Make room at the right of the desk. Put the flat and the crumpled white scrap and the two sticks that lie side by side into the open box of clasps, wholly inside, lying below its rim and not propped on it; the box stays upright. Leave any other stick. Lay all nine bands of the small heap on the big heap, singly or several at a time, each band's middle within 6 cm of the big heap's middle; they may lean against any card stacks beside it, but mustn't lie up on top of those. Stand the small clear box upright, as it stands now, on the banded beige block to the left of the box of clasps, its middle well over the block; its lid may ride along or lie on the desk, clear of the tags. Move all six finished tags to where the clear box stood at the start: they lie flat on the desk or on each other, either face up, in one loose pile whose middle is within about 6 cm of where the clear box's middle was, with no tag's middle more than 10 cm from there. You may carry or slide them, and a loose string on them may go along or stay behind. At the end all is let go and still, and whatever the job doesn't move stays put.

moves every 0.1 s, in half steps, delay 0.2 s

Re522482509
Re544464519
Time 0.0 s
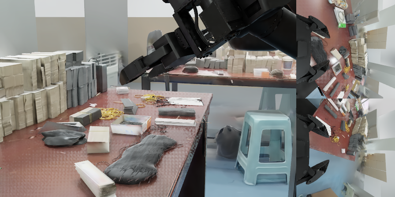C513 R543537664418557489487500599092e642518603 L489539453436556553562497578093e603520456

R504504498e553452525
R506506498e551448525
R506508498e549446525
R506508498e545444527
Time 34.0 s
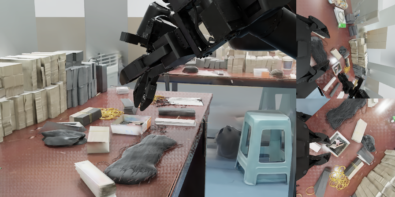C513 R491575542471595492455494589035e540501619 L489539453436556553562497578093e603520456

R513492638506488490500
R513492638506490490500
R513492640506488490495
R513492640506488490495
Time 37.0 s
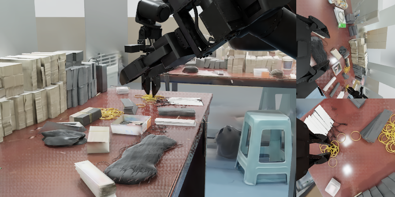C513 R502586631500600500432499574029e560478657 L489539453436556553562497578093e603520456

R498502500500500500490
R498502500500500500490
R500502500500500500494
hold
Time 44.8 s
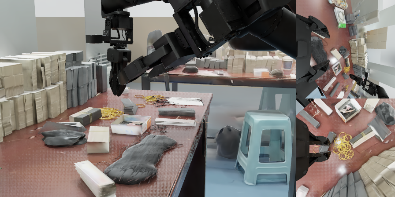C513 R473575589493600497446499584019e532474627 L489539453436556553562497578093e603520456

R569500622500532498500
R571502622500532496500
R569500622500534498500
R567504620502534498500
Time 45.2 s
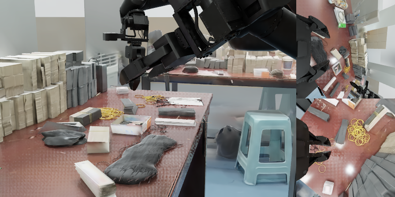C513 R485575610494600497464500593019e546476647 L489539453436556553562497578093e603520456

R567506616502534498500e589504554
R548520583500524498500e565512533
R535534555500512498500
R514524520
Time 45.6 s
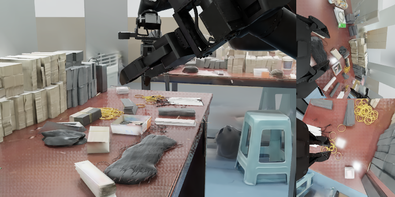C513 R498576634495600500487499599019e562475659 L489539453436556553562497578093e603520456

R506508510
hold
hold
R484520500
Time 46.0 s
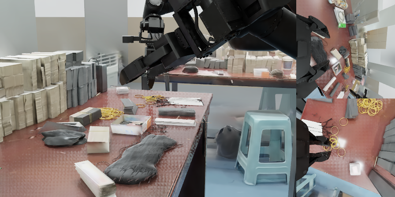C513 R501579639495600500490500600019e565477660 L489539453436556553562497578093e603520456

R470540501
R480546498
R494544500
R502532502
R504522500
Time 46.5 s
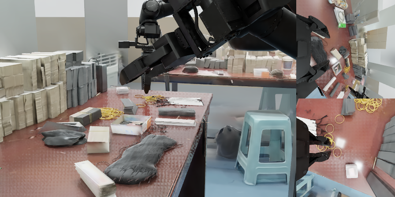C513 R497586638495600500490500600019e562480658 L489539453436556553562497578093e603520456

R502510502
R502504502
R502504500
R502504500
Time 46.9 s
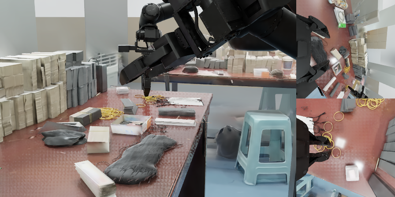C513 R497589638495600500490500600019e561481657 L489539453436556553562497578093e603520456

R502504502
R502504502
R502504500
R502504500
R502502502
R504498502
R502500500500500500495
R502500500500500500495
R502500500500500500491
R502500500500500500492
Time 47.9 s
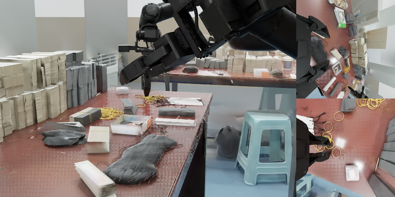C513 R497589639495600500490500600017e561481657 L489539453436556553562497578093e603520456

R502500500500500500493
R502500500500500500495
R502500500500500500495
hold
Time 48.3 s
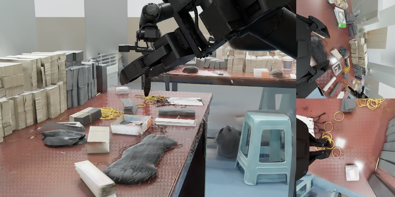C513 R497589639495600500490500600002e561481657 L489539453436556553562497578093e603520456

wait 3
R500496500500500500505
R500492500
R500484500
R496474502
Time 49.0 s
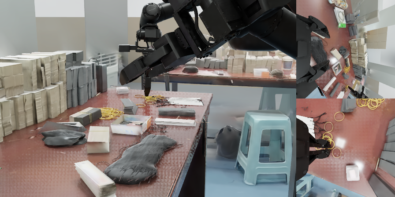C513 R498589638495600500490500600001e561481657 L489539453436556553562497578093e603520456

R490462496
R486454492
R488468492
R492486498
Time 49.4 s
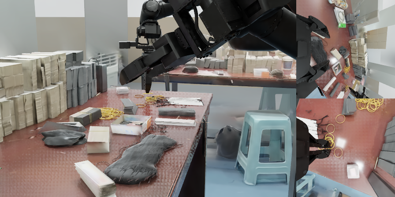C513 R498584638496600500490500600001e562479658 L489539453436556553562497578093e603520456

R496496502
R496496500
R496496500
R496496502
R496498500
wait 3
R493488472500496502490
R487478442500490502499
R470472403496484504500
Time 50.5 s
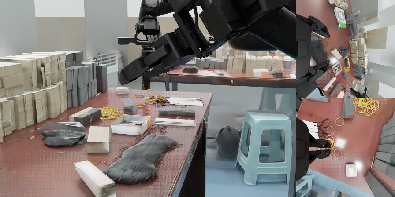C513 R496581637495600500490499600001e561478658 L489539453436556553562497578093e603520456

R459470389496484506500
R441478387496480506500
R428486394498478506500
R416494404498478508500
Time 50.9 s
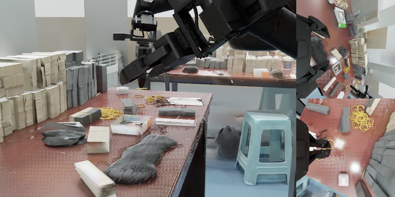C513 R490576619492600498480500598001e554479653 L489539453436556553562497578093e603520456

R416498410498480506500
R416500414500482506500
R414500410500482506500
R424508424500482504500
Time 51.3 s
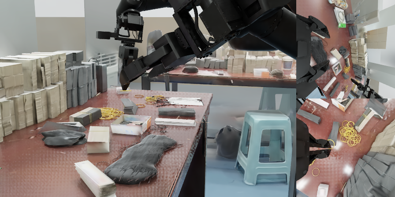C513 R471574597487599494464501593001e538478636 L489539453436556553562497578093e603520456

R435514437500484504500
R457530463502492504500
R478542479
R494552492502498498500
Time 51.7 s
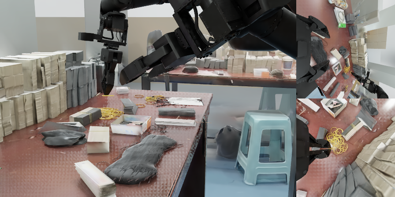C513 R458576583485598491455501589001e528477621 L489539453436556553562497578093e603520456

R500552494
R502534500502500500517
R504516502502500500517
R504506502500500500514
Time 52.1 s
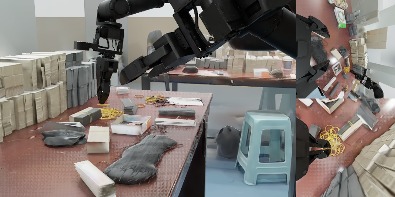C513 R455584581484598492454500589002e527479613 L489539453436556553562497578093e603520456

R504504500500500498505
R504504502
R502504502
R502502502
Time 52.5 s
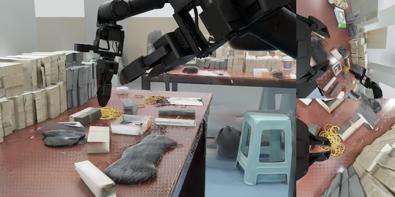C513 R456585581485599492454500589016e527480612 L489539453436556553562497578093e603520456

Re504508504
hold
R502500494
hold
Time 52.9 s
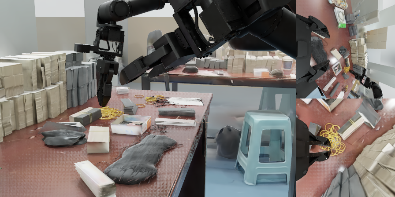C513 R456585581485599493454499589016e527480612 L489539453436556553562497578093e603520456

hold
hold
hold
hold
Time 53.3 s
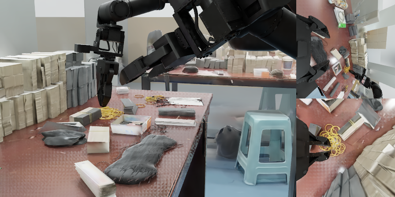C513 R456585581485599493454500589016e527481612 L489539453436556553562497578093e603520456

hold
hold
R504472508
R508442516
R525446557500496500500
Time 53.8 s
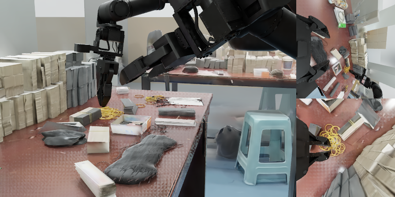C513 R457584581486599493454500589016e527480614 L489539453436556553562497578093e603520456

R548470589502494498500
R567494614506494494506
R567496608504494494506
R570498606504494494507
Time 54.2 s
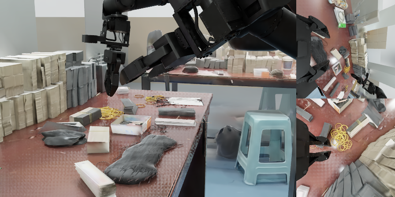C513 R464577594488599493452500588017e532477628 L489539453436556553562497578093e603520456

R576498606506494494505
R586498596506492494506
R590498592504492494500
R596500588504494494505
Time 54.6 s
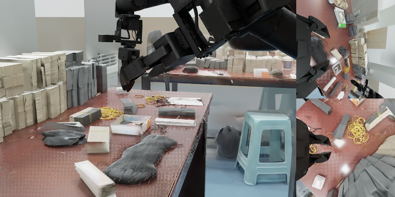C513 R479577615492600496448500585025e543474645 L489539453436556553562497578093e603520456

R598498582506494494500
R598500574506494492506
R596500572504494492500
R573510556502496496500
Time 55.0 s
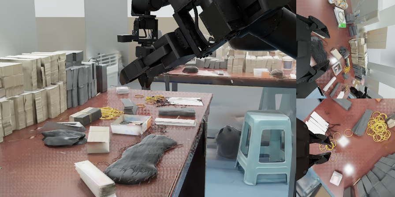C513 R498577632497600498444500583030e558470658 L489539453436556553562497578093e603520456

R551520541
R524514515
R514508506
hold
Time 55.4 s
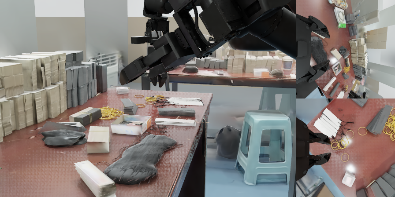C513 R510579642499600500442500582034e568468664 L489539453436556553562497578093e603520456

hold
R492518492
R480536486
R484538490
R494532498
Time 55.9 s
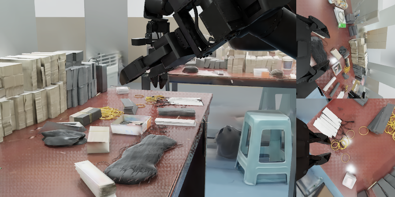C513 R509582641499600499442500582034e567470663 L489539453436556553562497578093e603520456

R498528502
R500526502
R502516502502500498495
R504508502502500498495
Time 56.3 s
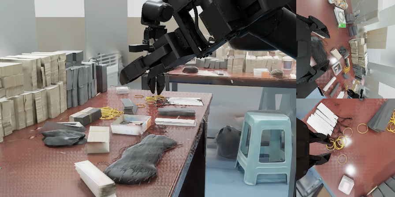C513 R507587640499600499442500582034e564472661 L489539453436556553562497578093e603520456

R500502502500500500490
R502502502500500500490
R502500504502500500490
R502500504502500500490
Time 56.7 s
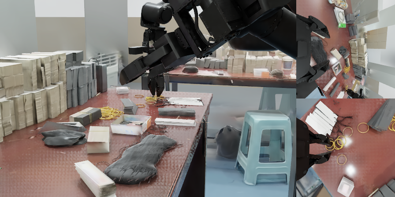C513 R507589640500600500442500581026e564473660 L489539453436556553562497578093e603520456

R502500498500500500490
R502500498498500500491
R500500500500500500492
R500500502500500500494
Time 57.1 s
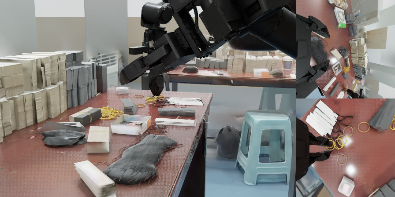C513 R508589640500600500442500581012e564473661 L489539453436556553562497578093e603520456

R498500500500500500495
R498500500500500500495
R498500502500500500495
hold
